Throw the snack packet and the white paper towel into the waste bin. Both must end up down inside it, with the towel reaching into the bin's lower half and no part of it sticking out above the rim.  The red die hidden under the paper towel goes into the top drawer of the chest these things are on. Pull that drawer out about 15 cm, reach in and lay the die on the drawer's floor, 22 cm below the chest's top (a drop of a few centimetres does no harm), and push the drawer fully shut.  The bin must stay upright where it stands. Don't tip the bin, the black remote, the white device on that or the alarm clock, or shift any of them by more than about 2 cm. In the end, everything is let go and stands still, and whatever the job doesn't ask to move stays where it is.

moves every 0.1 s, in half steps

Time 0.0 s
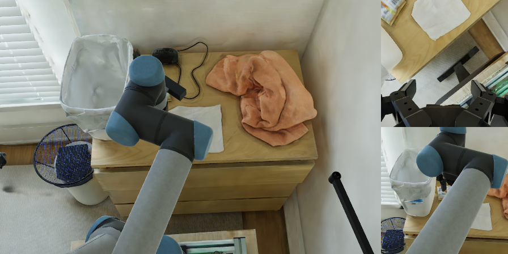C563 R475765383501600501578500437085

R507506510
R528520537500494500500
R557546575500486500500
R588574607498478501500
R612602624498474501500
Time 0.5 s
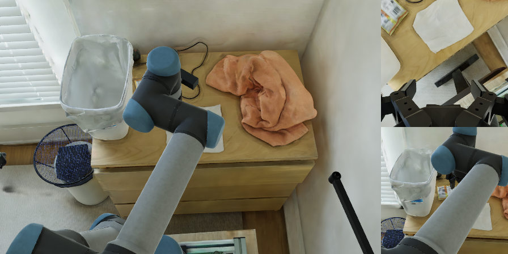C563 R486774397501600501583500445085

R631626626498472501500
R641644617498470501500
R641656599498470501500
R633656576498472501500
R612644554498476501500
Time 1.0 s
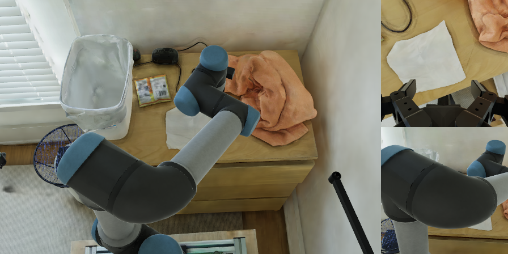C563 R516807421500600500594500465085

R587616535498482501500
R554576519498488501500
R523536506
R506510498
hold
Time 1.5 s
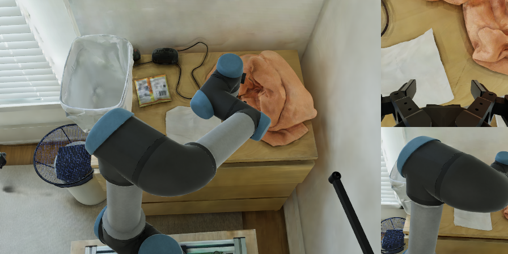C563 R526819424500600500596500472085

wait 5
R499526516500488500500
R498578550500460500500
R496630578500436500500
R494624572500440500500
R494570538500468500500
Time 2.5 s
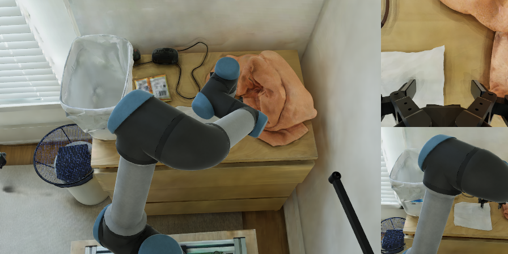C563 R525839435500600500600500504085

R496518512500490500500
hold
hold
hold
hold
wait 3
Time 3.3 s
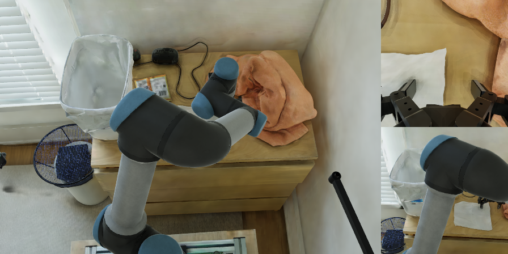C563 R525840436500600500600500506085

R500498500500500500460
R500498500500500500460
R500498500500500500460
R500498500500500500460
R500498500500500500460
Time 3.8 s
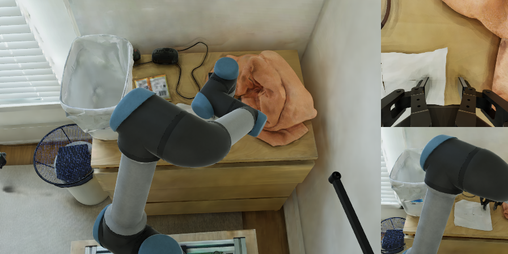C563 R525840436500600499600500506039

R500498500500500500460
R501498502500500500466
R500498500500500500482
R500500500500500500491
R500500500500500500491
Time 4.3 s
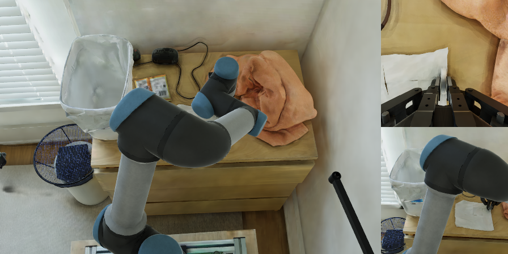C563 R525839436500600500600500506009

R500502500500500500491
hold
R499494503
R496474515499500498491
R493442532498502494491
R487408548498502489491
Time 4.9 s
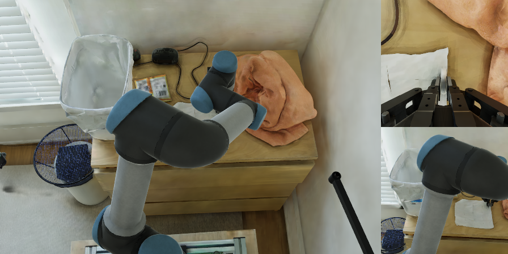C563 R524833440502600499600498506009

R478374556496502488491
R467344562497502485491
R453314559498502482491
R439292549498502480491
R428272533498502480491
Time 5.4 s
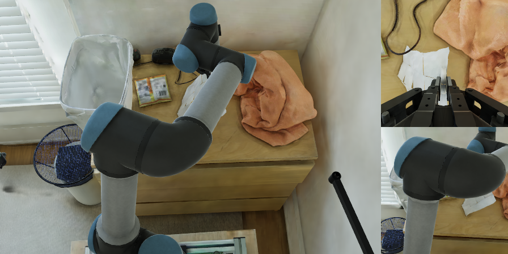C563 R514794452515599496599486505009

R418262515501502480491
R412258493502502479491
R410264472505502479491
R414276453505504479491
R420296441506502484491
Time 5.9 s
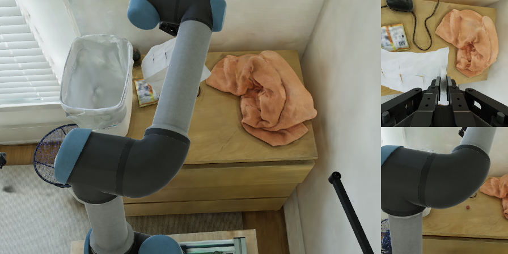C563 R495742448530595497595470502009

R432322433506502484491
R445356434506500488491
R460392445505502489491
R475434464504500495491
R490470485
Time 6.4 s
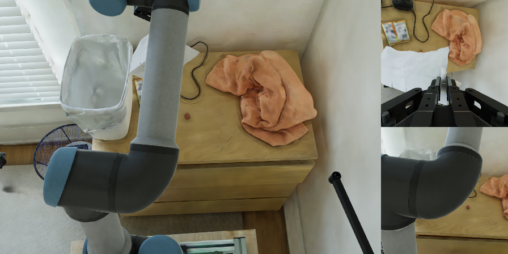C563 R484716436537593500593463501009

R498492494
R500498500
hold
hold
hold
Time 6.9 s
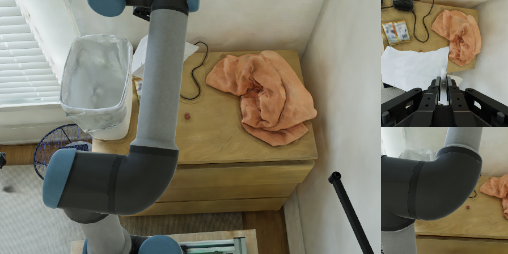C563 R484715435537593501593463501009

hold
R489498505
R458494517499502498491
R412490531498504497491
R369488539498506497491
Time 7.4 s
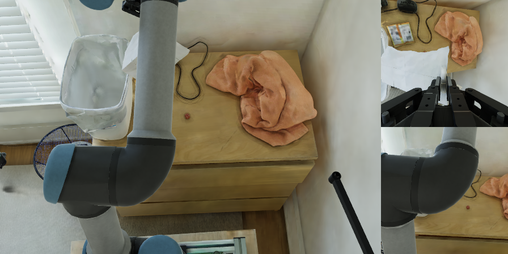C563 R474714439538592499592462500009

R336490538498506494491
R320494527500504493491
R318502514500504490491
R335508500502504492491
R366510493500504493491
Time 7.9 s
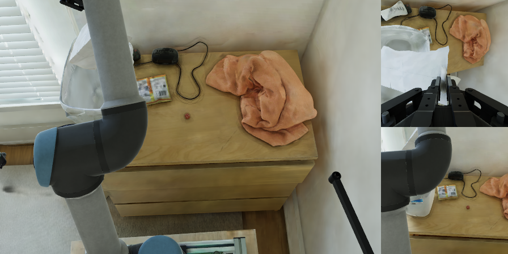C563 R436713442544590498590456496009

R414510491
R461506496
R490504500
hold
hold
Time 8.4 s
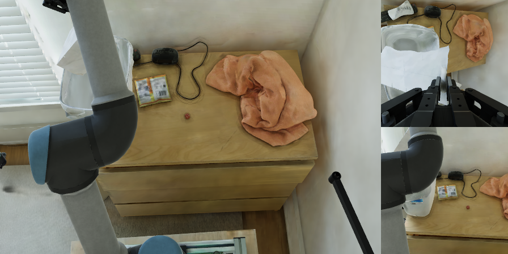C563 R428713442545589498589455496009

hold
hold
hold
hold
R499506503
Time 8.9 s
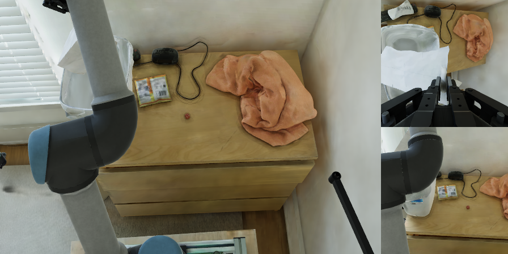C563 R428714442545589498589455496009

R498522508501500497491
R496546515
R494568519
R493586517
R495600513
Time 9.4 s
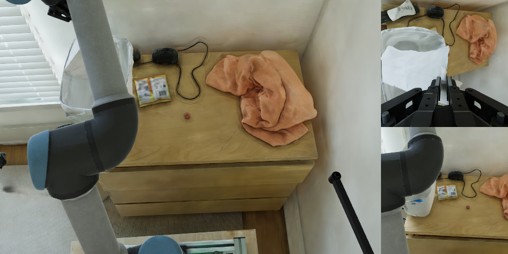C563 R426728446546589497589454496009

R498610504
R501614497
R504608488502500499491
R505596482
R506574481
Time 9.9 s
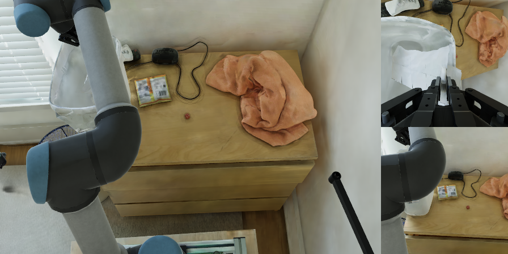C563 R427753444547588498588453496009

R504546485
R503516493
hold
R502494499
R501496497
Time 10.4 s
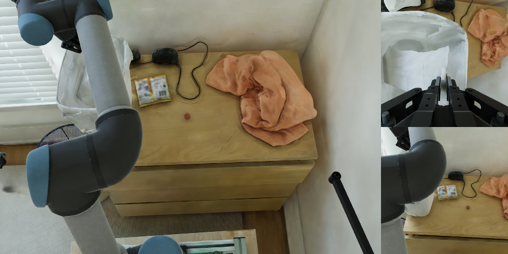C563 R427757443547589498588453496009

R501496497
hold
hold
hold
R502492499499500498540
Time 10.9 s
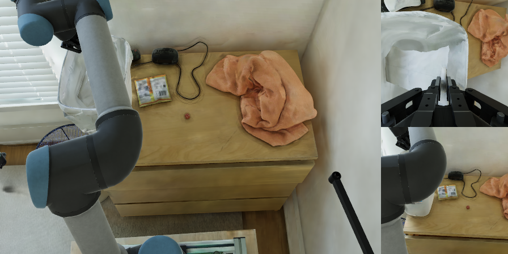C563 R427757443546589498588454496009

R500484500499500498540
R500486500500500500540
R498496501500500500540
R501502502500500500540
R501502502500500500540
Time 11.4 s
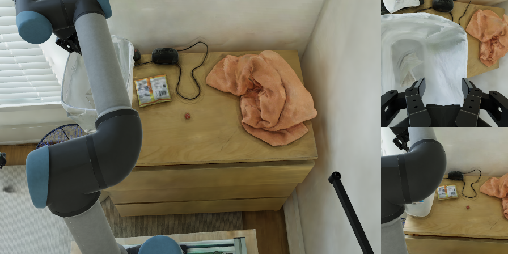C563 R427755443547588498588453496064

R499502503500500500528
R500502500500500500515
hold
hold
hold
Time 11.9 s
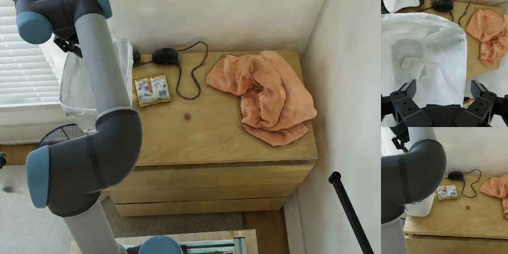C563 R427755443547588498588453496085

hold
hold
R516502501499506503500
R558506504498522511500
R615510501497544524500
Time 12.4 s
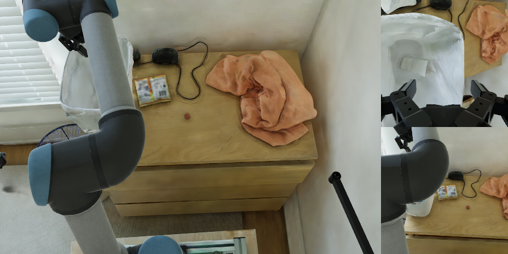C563 R433756443543590494590457489085

R660510496498562536500
R681508487502572542500
R680502483505576543500
R661498476506572540500
R629494479506560533500
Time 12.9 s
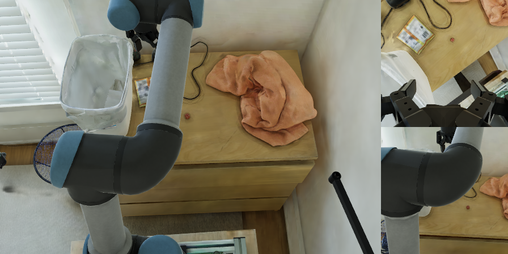C563 R471757441505598482579485441085

R581496483505540521500
R536496492504518509500
R509498496
hold
hold
